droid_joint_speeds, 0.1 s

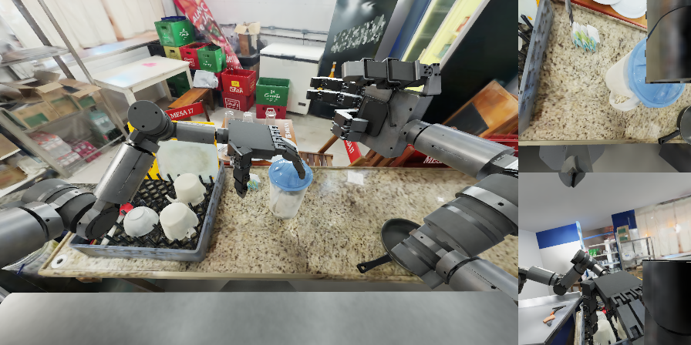R joints 154 -96 41 119 -5 -103 -46, 401 -149 587, -11 98 16, -55 -19 82, 162, tips -101 3 163, -213 -171 119, -193 -197 120, -51 -80 42, -35 -101 41. L joints -149 -98 -65 67 103 67 45, 394 0 328, -13 12 -98, 73 -67 -18, 163, tips -105 8 160, -200 183 118, -178 207 118, -47 84 41, -28 103 41. Torso joints 60. Base. Camera 35 1 744, 68 -1 -73, 0 -100 1

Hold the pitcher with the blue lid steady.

[0.00, 0.00, 0.00, 0.00, 0.00, 0.00, 0.00, 0.00, 0.000, 0.000, 0.000, 0.000, 0.000, 0.000, 0.000, 0.000, 0.000, 0.000, 0.000, 0.000, 0.000, 0.000, 0.000, 0.00, 0.00, 0.00, 0.00, 0.00, 0.00, 0.00, 0.03, 0.000, 0.000, 0.000, 0.000, 0.000, 0.000, 0.000, 0.000, 0.000, 0.000, 0.000, 0.000, 0.000, 0.000, 0.000, 0.000, 0.037, -0.031, 0.00]
